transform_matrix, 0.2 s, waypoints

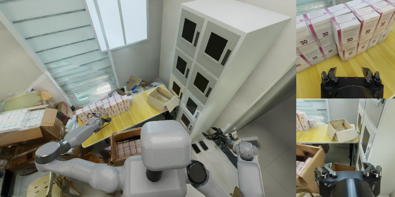R 300 -445 264, 74 32 -60, 40 -92 0, 88. L 572 386 98, 62 -6 -78, -10 -100 1, 71. Camera -119 21 1212, 63 -3 -77, -8 -100 -2
right matrix: 0.547 0.397 0.737 0.300 0.241 -0.918 0.316 -0.445 0.802 0.004 -0.598 0.264; gripper: 0.088
left matrix: 0.781 -0.095 0.618 0.572 -0.071 -0.995 -0.063 0.386 0.621 0.005 -0.784 0.098; gripper: 0.071

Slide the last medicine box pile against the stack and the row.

left matrix: 0.746 -0.123 0.654 0.610 -0.092 -0.992 -0.081 0.398 0.660 0.000 -0.752 0.117; gripper: 0.058
